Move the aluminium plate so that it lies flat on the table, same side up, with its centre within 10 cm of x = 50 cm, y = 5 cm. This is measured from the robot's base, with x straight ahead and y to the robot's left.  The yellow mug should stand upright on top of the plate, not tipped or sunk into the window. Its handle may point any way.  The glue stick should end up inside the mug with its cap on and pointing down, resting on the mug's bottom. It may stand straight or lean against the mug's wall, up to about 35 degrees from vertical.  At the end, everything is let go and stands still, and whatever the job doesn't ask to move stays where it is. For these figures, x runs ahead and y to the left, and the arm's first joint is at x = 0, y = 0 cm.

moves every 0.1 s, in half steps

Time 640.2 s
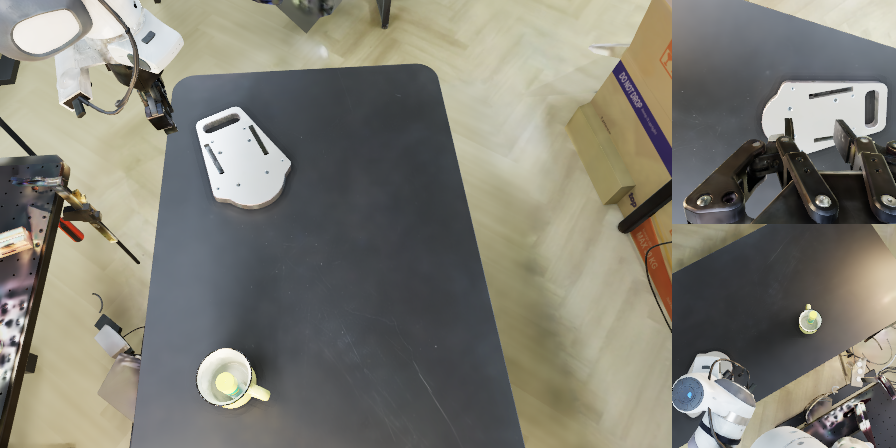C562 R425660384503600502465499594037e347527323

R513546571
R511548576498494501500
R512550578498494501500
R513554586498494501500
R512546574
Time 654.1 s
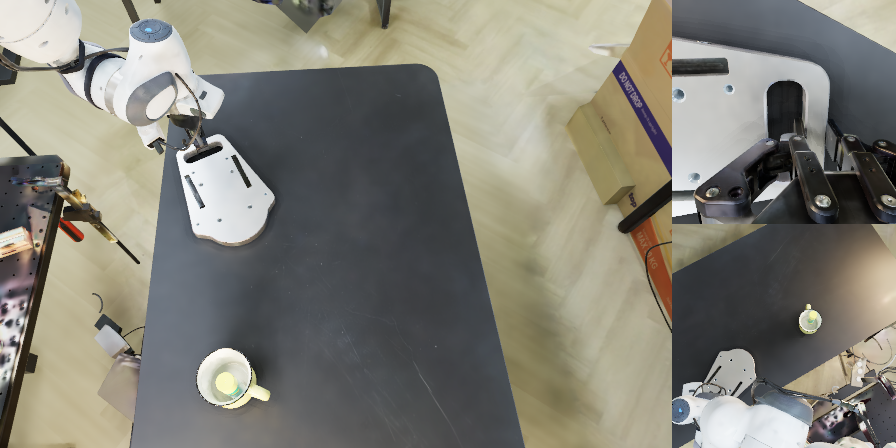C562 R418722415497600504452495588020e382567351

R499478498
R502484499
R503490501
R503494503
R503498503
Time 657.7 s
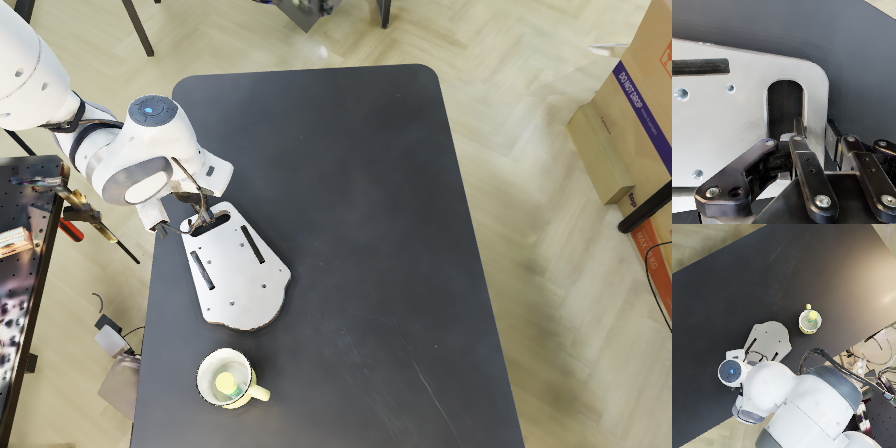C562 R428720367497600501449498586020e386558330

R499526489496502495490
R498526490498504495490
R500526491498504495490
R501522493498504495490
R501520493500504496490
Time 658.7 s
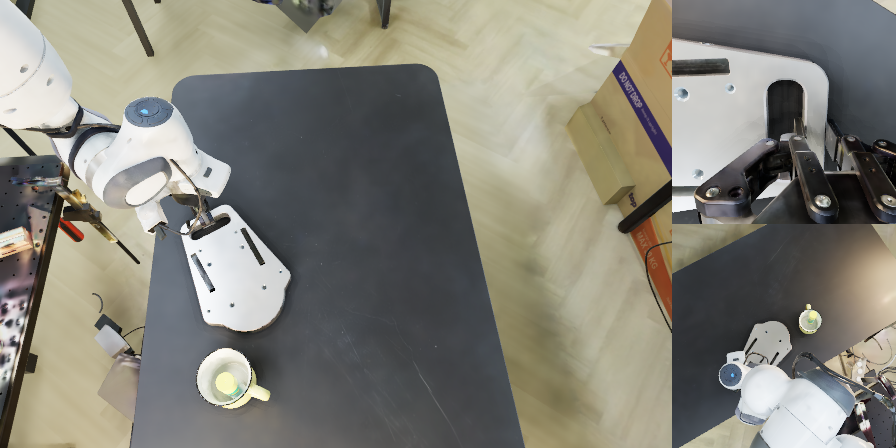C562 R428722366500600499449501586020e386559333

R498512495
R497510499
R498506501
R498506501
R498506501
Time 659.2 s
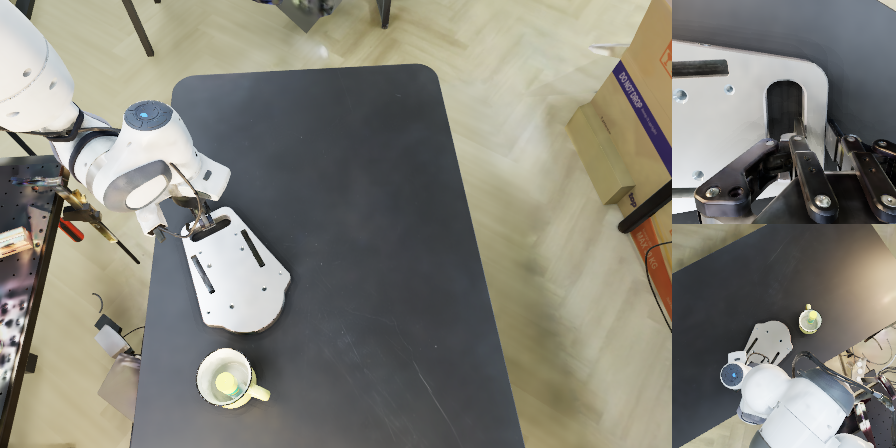C562 R428723366500600499450501587020e387560333

R498506501500500500514
R497506499500500500514
R497506499500500500514
R496506502500498500508
R495504504
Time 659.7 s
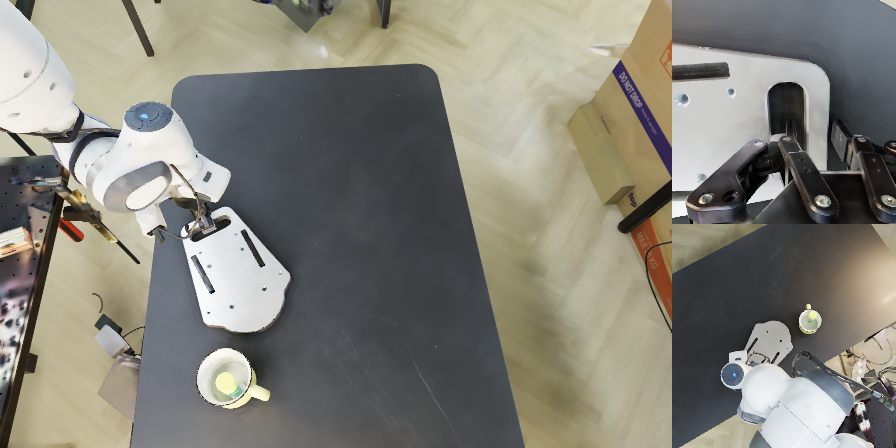C562 R428723366500600499452501588034e387560333

R497504503
R497502503
hold
hold
hold
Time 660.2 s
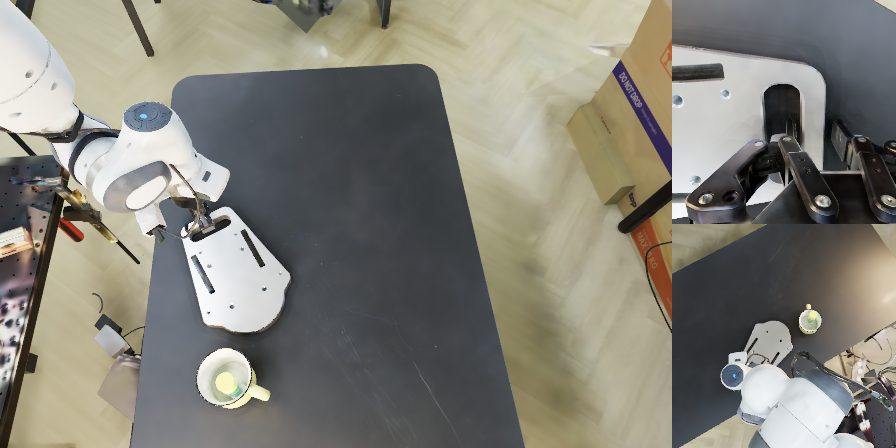C562 R427724366500600500451500587034e387560334

hold
R498486496
R493474494
R495448485497496503500
R496426477495494504500
R503408453489488509500
R509400432484482514500
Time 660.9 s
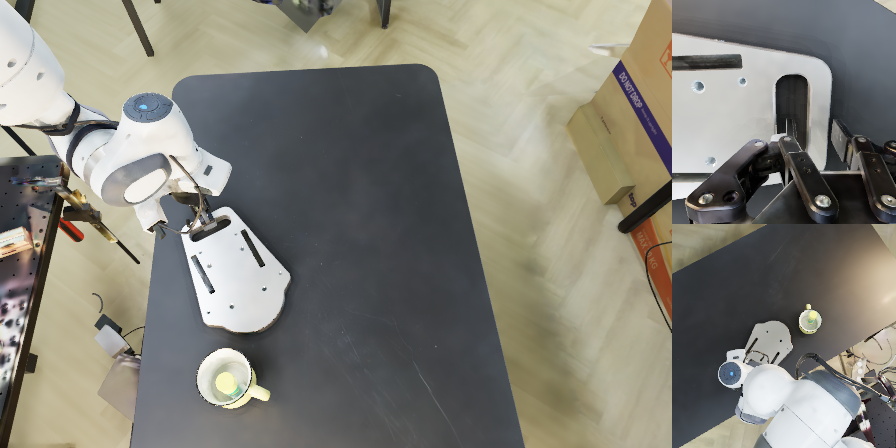C562 R430717364500600497448503585034e384556331

R513412413481476517532
R515428403480474518532
R513446408481474520530
R515458412479472521521
R519462417479472521512
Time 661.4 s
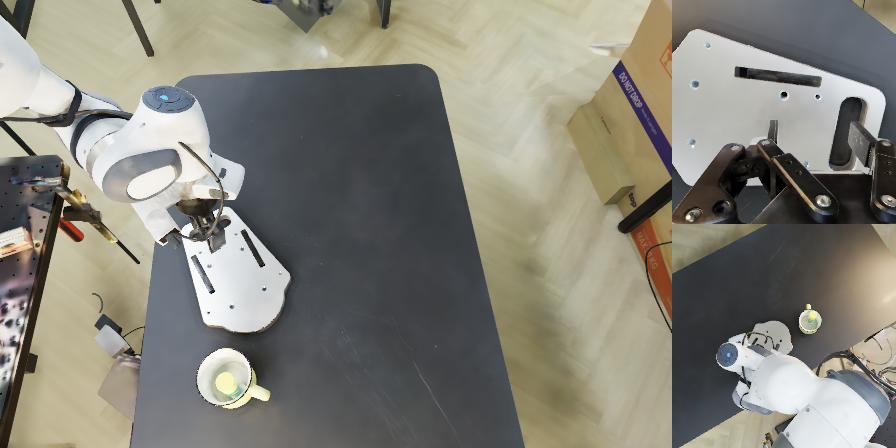C562 R434708347492598483435508576064e381549324

R521464420481472520500
R524464417478472519500
R525462411478472519500
R525464411478472519500
R527462411478472519500
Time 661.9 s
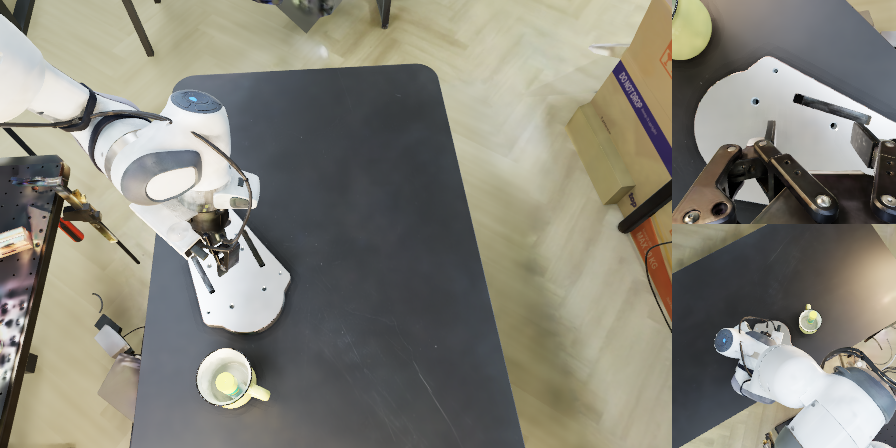C562 R440703331487594468422510562066e382549321

R528464408479472521500
R527466411479474521500
R527468411479474521500
R529472410479472521500
R529476414479474521500
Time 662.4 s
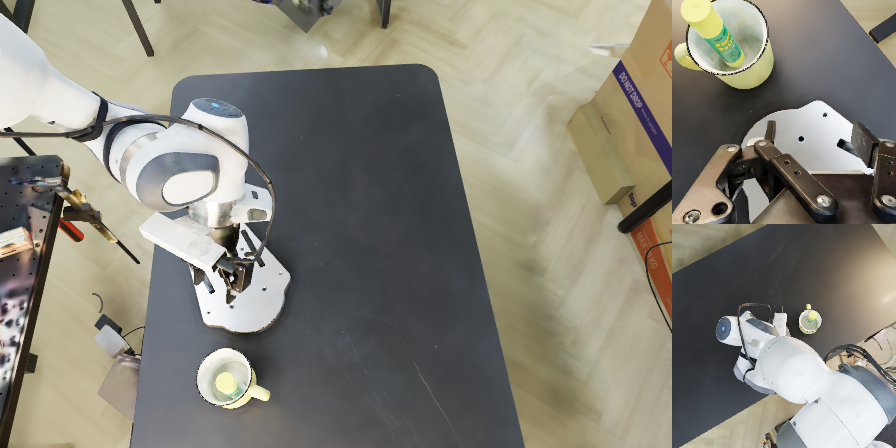C562 R445697315485587452412510546066e383549320

R528476412479474521500
R530476412479474521500
R530476416479474521500
R519482441485482516500
R517484450487486515500
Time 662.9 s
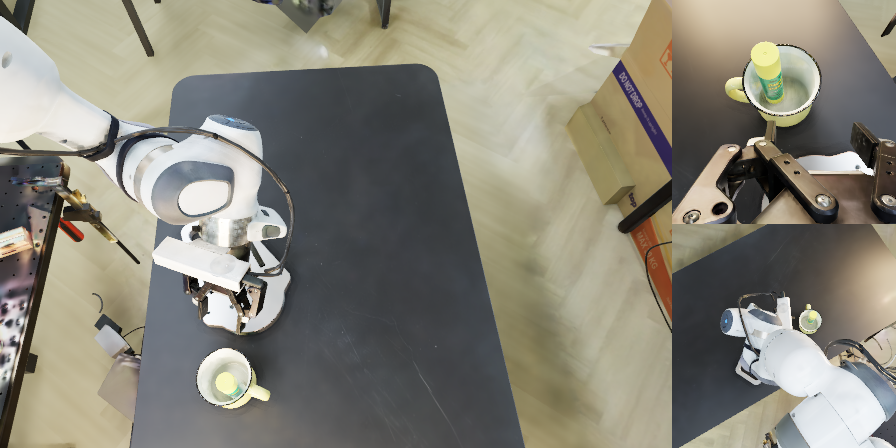C562 R451693300486579440405507531066e384551319

R513484457487486515500
R515482456487488515500
R512484459488488512500
R511486466490490511500
R505490478493494510500
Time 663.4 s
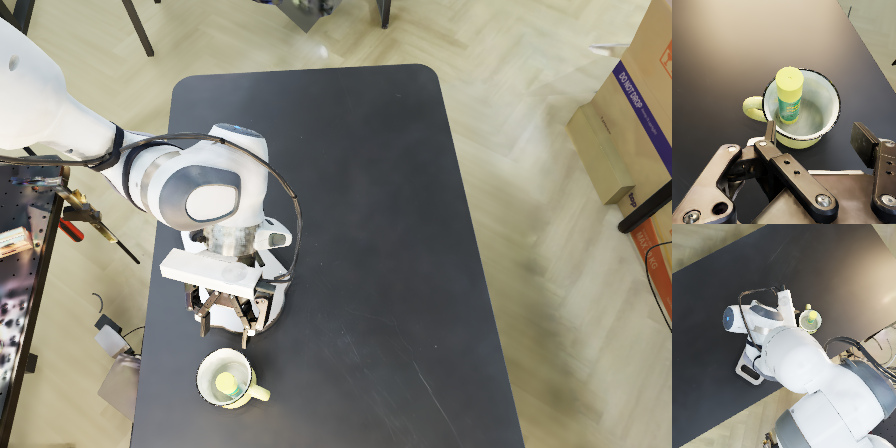C562 R454691293487574434403504524066e385552319

R502490481493496510500
R503488483495496509500
R504486480493496508500
R504486480493496508500
R504486480493496508500
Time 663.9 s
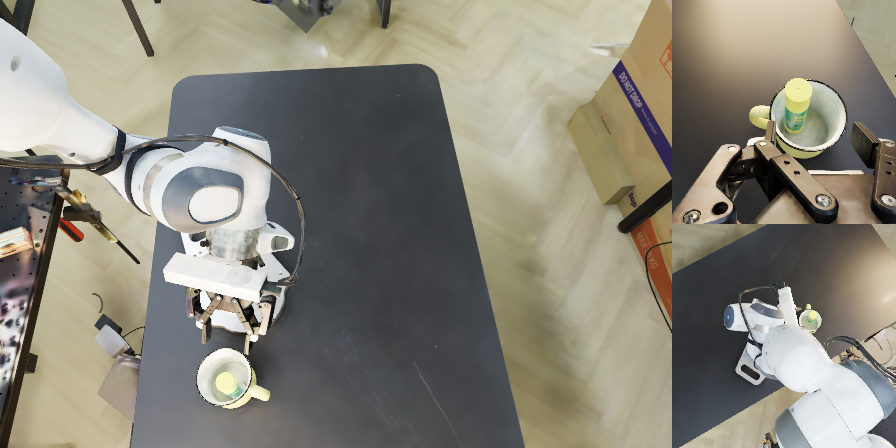C562 R455690290488572432402503521066e386553319

R501490484495496509500
R499492489497498508500
R497494493496500506500
R498494495498500505500
R496494495498500505500
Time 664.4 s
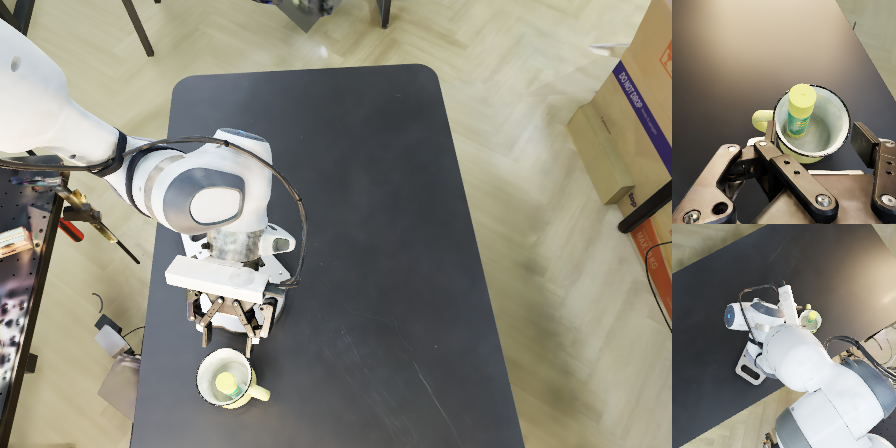C562 R456689289488571431402502519066e386553319

R497494497498500505500
R497496497
hold
hold
R497502503
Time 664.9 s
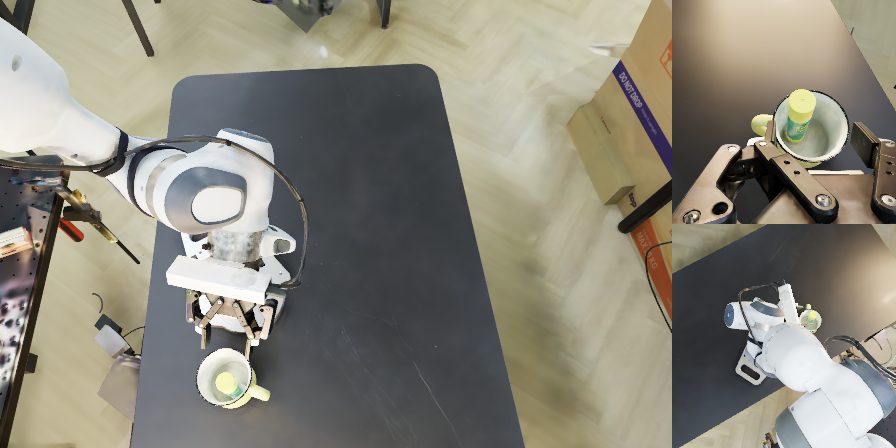C562 R456688288487570430402500519066e386553319

R498502505
R498500505
R497500503
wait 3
R501506493
R503510488
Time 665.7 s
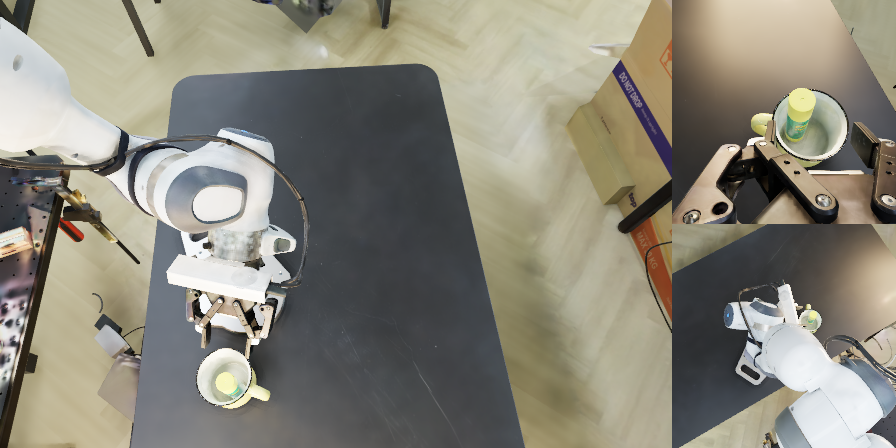C562 R456689288487570430402500519066e386553319

R505522473
R507534462
R506544455
R506550451
R506548455
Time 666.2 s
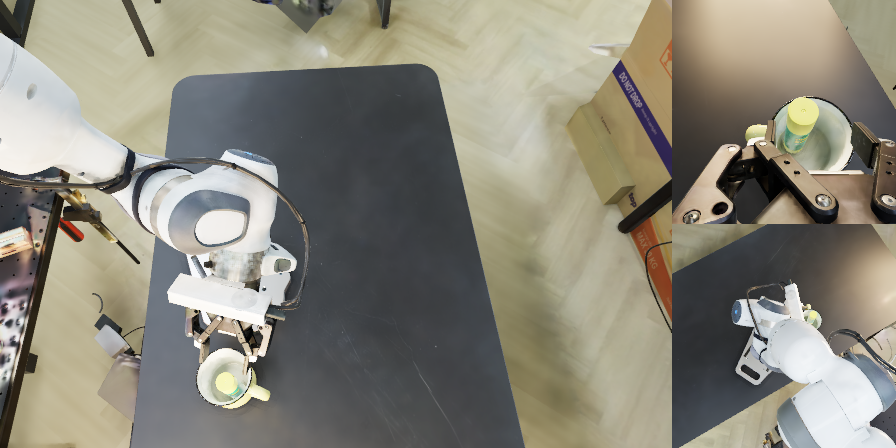C562 R454694282483570431402499522066e388556317

R506540460501494497500
R507528473500494496500
R507518481500494496500
R510510489499494494500
R511506491499494494500
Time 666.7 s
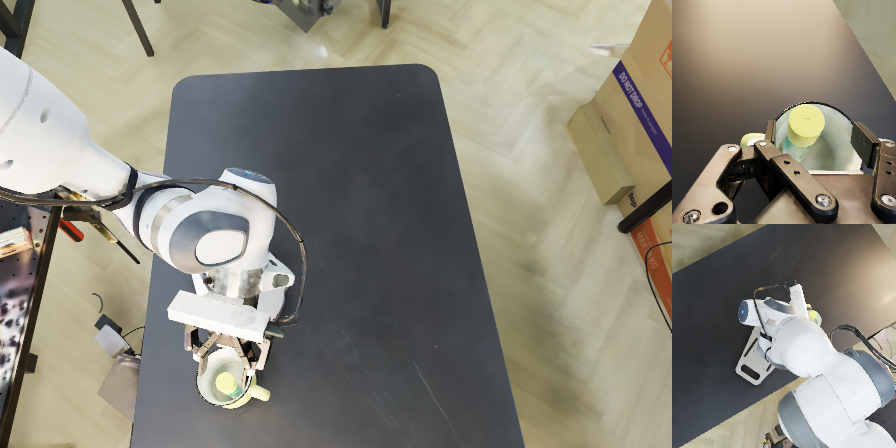C562 R453698279483571431402498522066e390558315

R511506491499494494460
R509504491499496494460
R509506491499496494460
R509506491499496494460
R506504493498496496460
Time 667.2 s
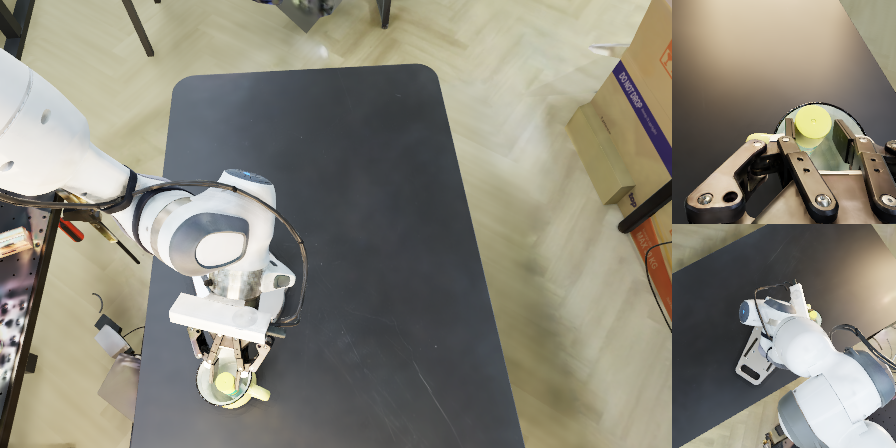C562 R455698278485571431402499520033e390558315

R500502496498498496464
R498502501499500498471
R496502502499500498471
R496502502499500498471
R496502502
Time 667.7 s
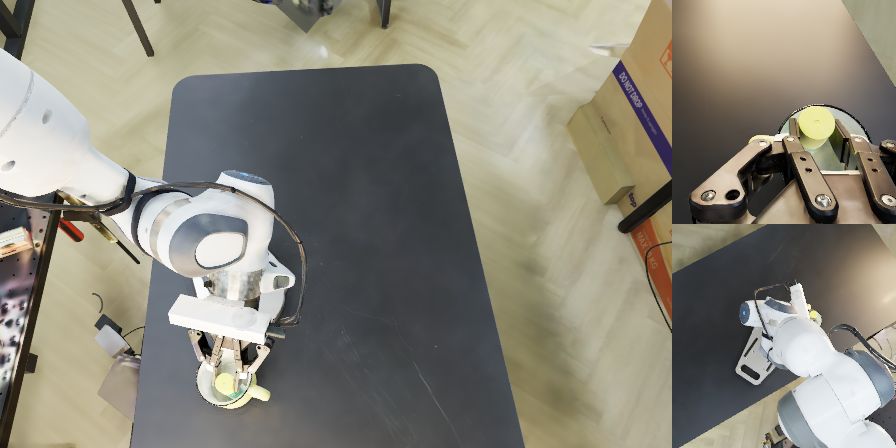C562 R455698278486570430402500519029e390558316

R496502502
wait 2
R491490504
R484478507
R477450513
R471424518504500500490
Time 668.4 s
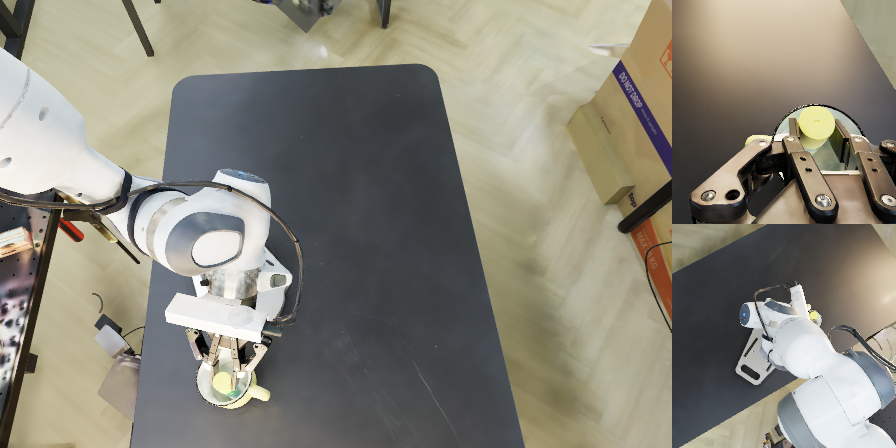C562 R454697278487570430402500519029e389556316

R472392515508500498490
R472368511514502498490
R476366500525502497490
R480372489537502499490
R491394476548500498490
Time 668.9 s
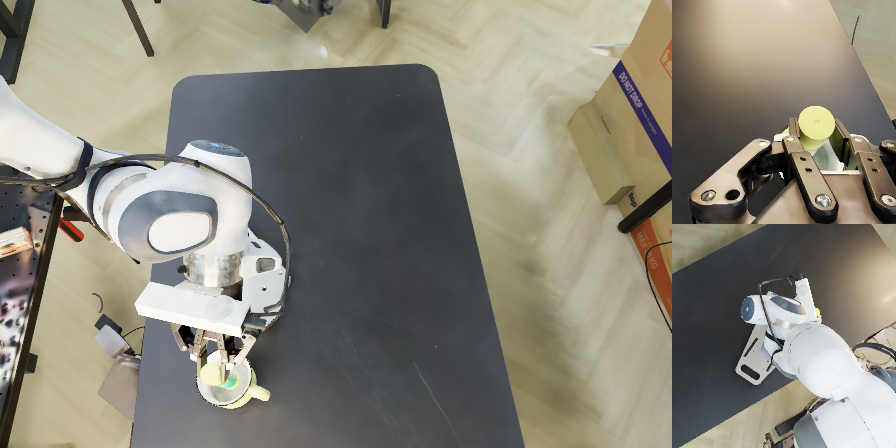C562 R454680278490577438402504520029e378544312

R503414468554500497490
R519442465557498494490
R535464466558498493490
R547490472558496493490
R556510474558496493490
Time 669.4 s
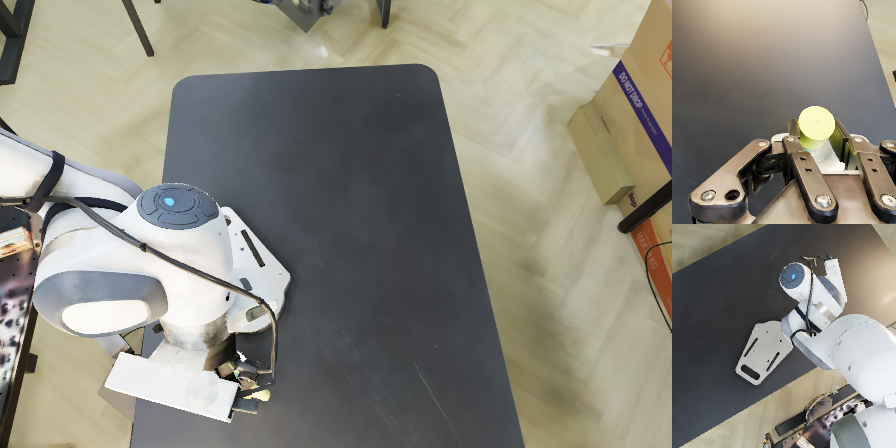C562 R458672269495594467403502523029e370537300

R563528480558496491490
R570544481559494490490
R572558485559494489490
R575566486560494488490
R577568487560494486490
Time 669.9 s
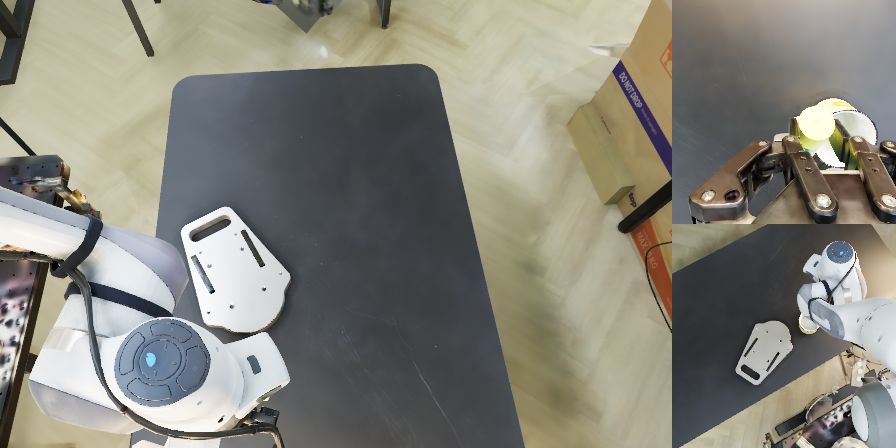C562 R466681264500600499403500524029e375544287

R580568488561494485490
R578566488563494484490
R577564491565494483490
R574562495567494483490
R575560496566494481490
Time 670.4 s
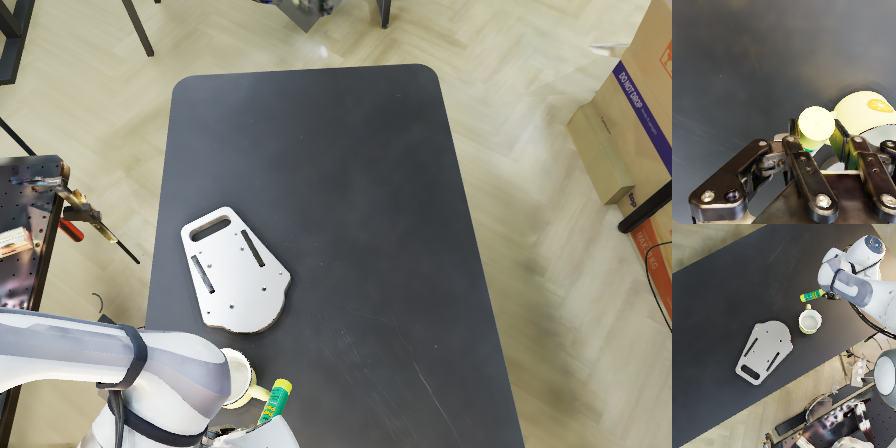C562 R473696259506595531403498524029e380562268

R574558499565496479490
R573558502565496479490
R568558504560496477490
R563552504552496479490
R557534505541498479490
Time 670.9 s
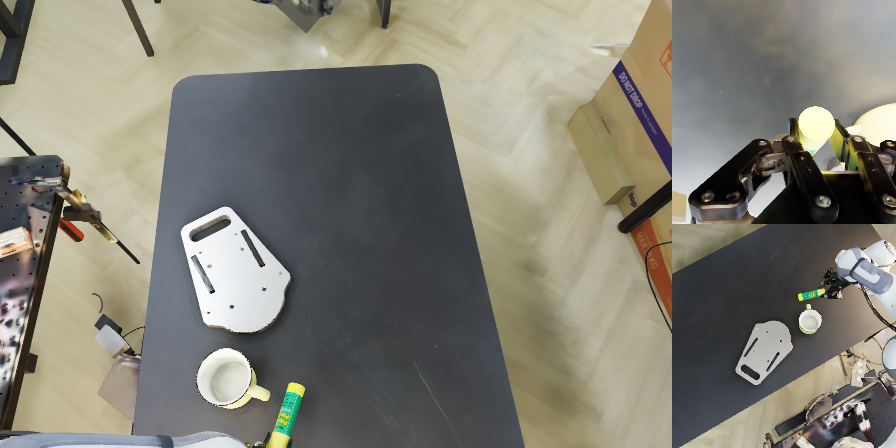C562 R477713257510582556403495524029e382585255

R549520506533498481490
R545508506527498481490
R538498507525496482490
R534490507523496483490
R528490505519498485490
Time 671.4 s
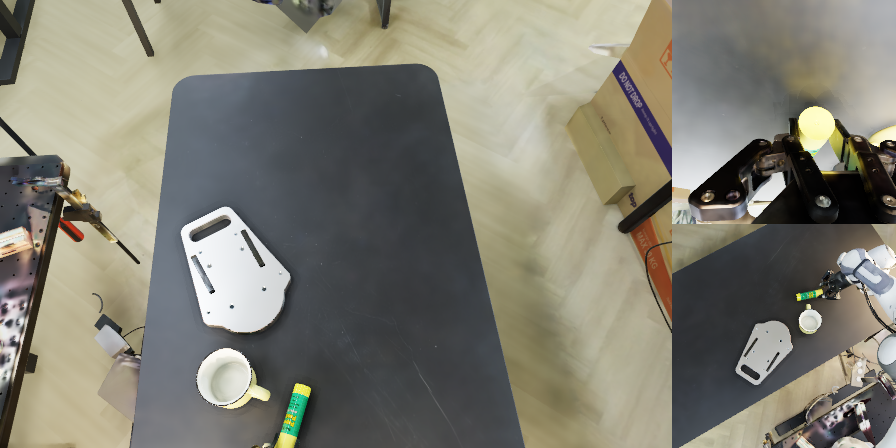C562 R479720258512576563403496524029e383597253

R526494504518498485490
R524494504515498484490
R522494505513498485490
R519494507513498485490
R517498508511498486490
